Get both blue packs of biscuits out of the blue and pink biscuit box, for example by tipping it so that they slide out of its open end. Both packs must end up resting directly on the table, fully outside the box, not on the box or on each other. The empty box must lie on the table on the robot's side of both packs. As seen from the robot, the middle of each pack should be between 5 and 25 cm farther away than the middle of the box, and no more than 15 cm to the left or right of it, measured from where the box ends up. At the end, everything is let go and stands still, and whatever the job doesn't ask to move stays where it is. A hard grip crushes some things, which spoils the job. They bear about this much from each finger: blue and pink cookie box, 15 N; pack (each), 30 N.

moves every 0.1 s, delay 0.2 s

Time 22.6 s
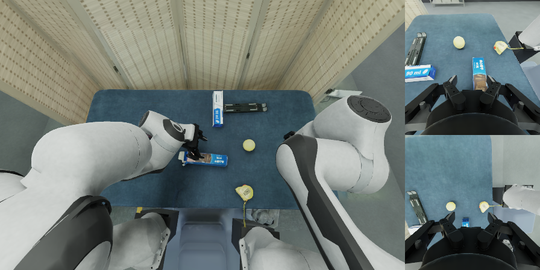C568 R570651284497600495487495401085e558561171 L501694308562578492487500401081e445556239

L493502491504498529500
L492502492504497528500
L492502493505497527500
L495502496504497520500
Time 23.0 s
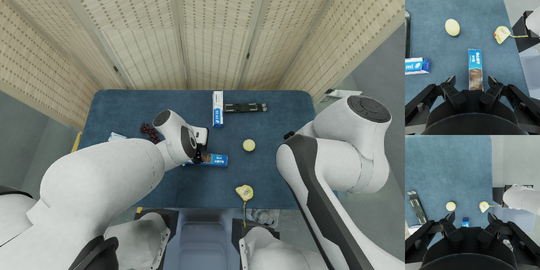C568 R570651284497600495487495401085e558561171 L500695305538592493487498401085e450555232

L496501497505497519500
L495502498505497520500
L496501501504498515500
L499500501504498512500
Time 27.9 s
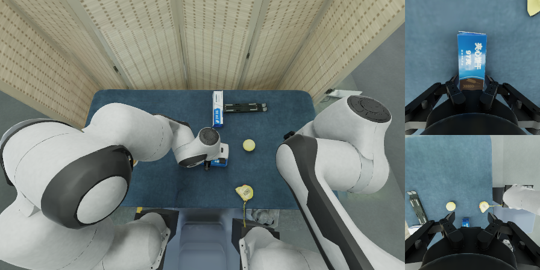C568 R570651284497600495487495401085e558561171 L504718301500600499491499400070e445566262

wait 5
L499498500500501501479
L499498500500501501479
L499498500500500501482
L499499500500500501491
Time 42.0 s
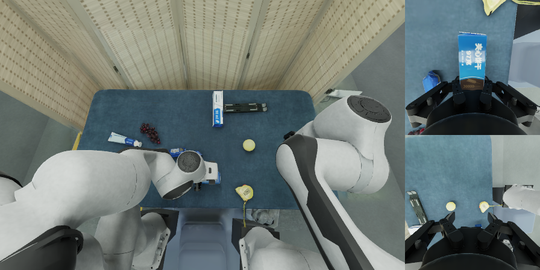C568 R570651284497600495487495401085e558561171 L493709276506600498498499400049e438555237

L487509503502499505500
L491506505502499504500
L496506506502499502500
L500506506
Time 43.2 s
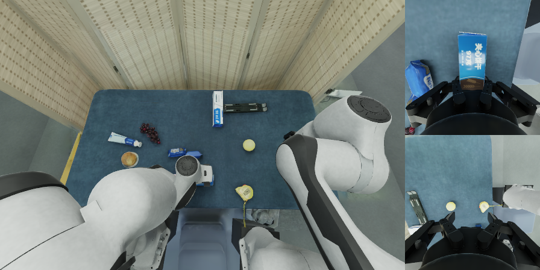C568 R570651284497600495487495401085e558561171 L486717274499600499501499400049e455557233

L508497508
L508497508
L507498507
L505499504
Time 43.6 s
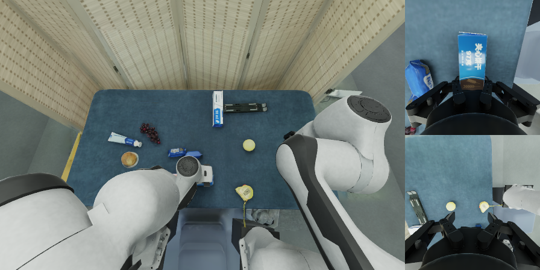C568 R570651284497600495487495401085e558561171 L486717275499600499501499400049e457557233

L502500501
hold
L500500498
hold
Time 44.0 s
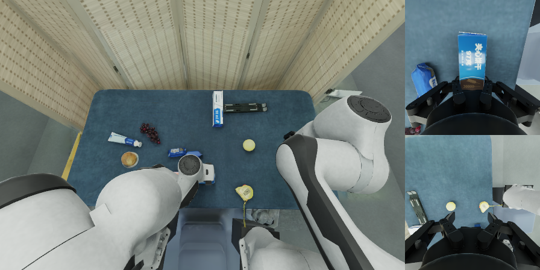C568 R570651284497600495487495401085e558561171 L487717277499600501500501400049e457557233

hold
hold
L500500499500500499536
L500500499500500499536
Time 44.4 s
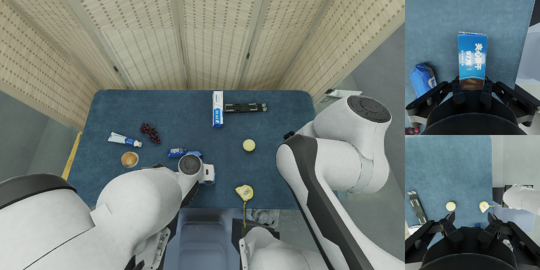C568 R570651284497600495487495401085e558561171 L487717277499600500500500400049e457557233

L500500499500500499533
L500500500500500499525
L500500500500500499516
L500500500500500500508
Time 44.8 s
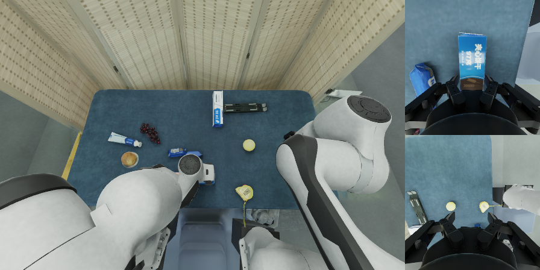C568 R570651284497600495487495401085e558561171 L487717276499600500500500400073e457557233

hold
hold
hold
hold
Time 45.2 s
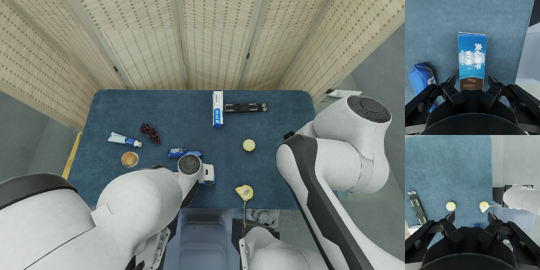C568 R570651284497600495487495401085e558561171 L487717276499600499500499400085e457557233

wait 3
L501489500
L501479499
L501457498e375496513
L501436496499498497500e337504500
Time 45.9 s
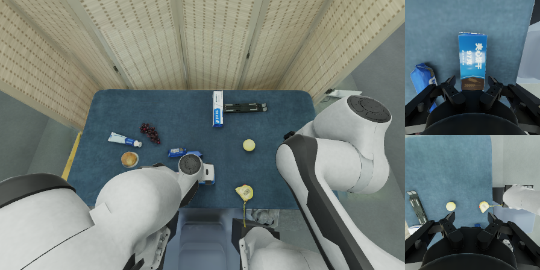C568 R570651284497600495487495401085e558561171 L487717277498600500498500400085e455557233

L500416498500497496500e312516486
L500421504502496494500e330519482
L501409508504496493500e334533468
L503428506504496492500
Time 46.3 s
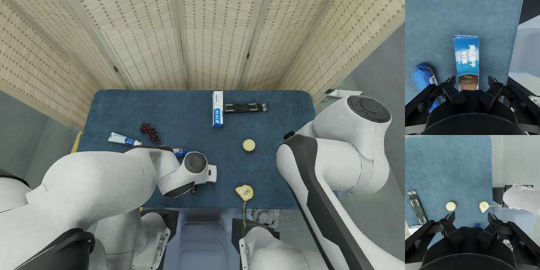C568 R570651284497600495487495401085e558561171 L487710275493600497496496400085e436556236

L505443498502497492500
L504457493501498495500
L503473491
L503484492
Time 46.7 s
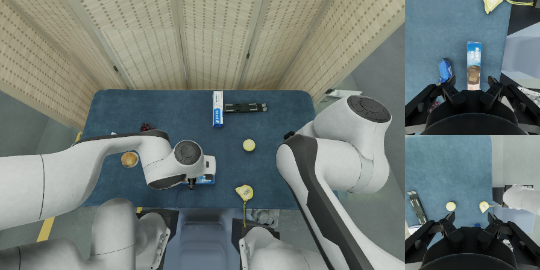C568 R570651284497600495487495401085e558561171 L487690278498600499499499400085e402562230

L502492494
L501496495
L500497495e494504498
L501497495e494503498
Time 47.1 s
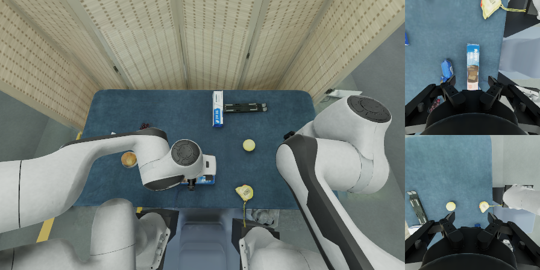C568 R570651284497600495487495401085e558561171 L487685278499600500499500400085e395566228

L501497495
L502497496
L501499496
L500500497
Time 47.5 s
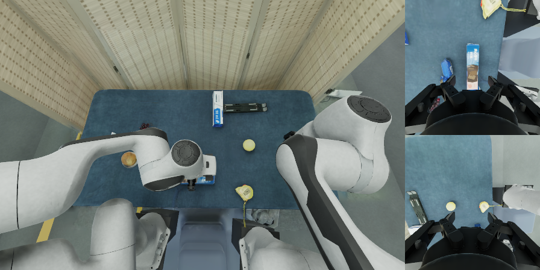C568 R570651284497600495487495401085e558561171 L487684277499600500500500400085e395566228

L500501497
L500501498
hold
hold
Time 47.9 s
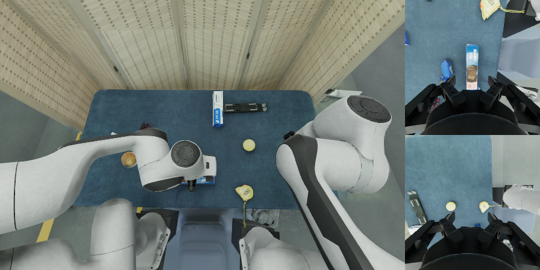C568 R570651284497600495487495401085e558561171 L487684277499600500500500400085e394567228

hold
hold
hold
hold
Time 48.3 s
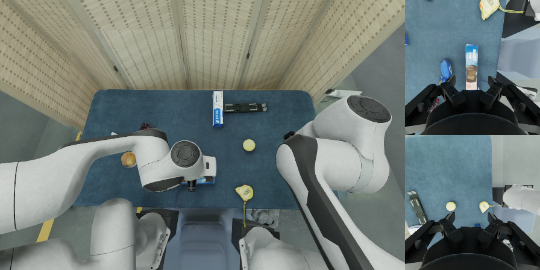C568 R570651284497600495487495401085e558561171 L487684276499600500500500400085e394567228

hold
hold
hold
hold
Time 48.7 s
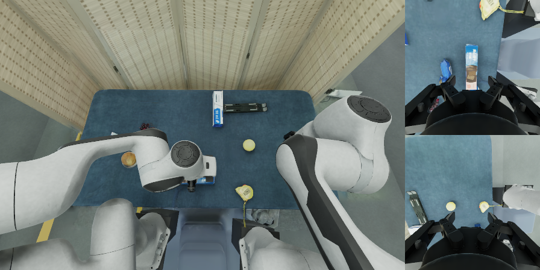C568 R570651284497600495487495401085e558561171 L487684276499600500500500400085e394567227

hold
hold
hold
hold
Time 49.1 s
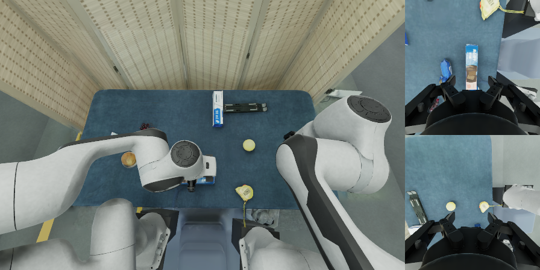C568 R570651284497600495487495401085e558561171 L487684276499600500500500400085e394567227

done
